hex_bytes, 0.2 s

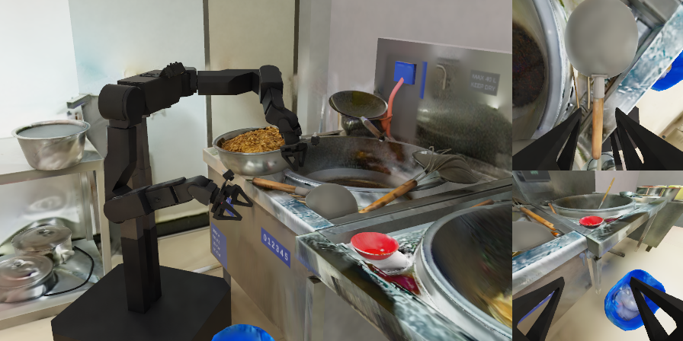R -39 680 1488, 88 37 -29, -32 2 -95, 99. L 156 629 1772, 24 96 -12, -47 1 -88, 49. Camera 789, 0 34 94, 100 0 0

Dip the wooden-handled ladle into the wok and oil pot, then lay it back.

80080080080080080002A7578188EA7F380680D827
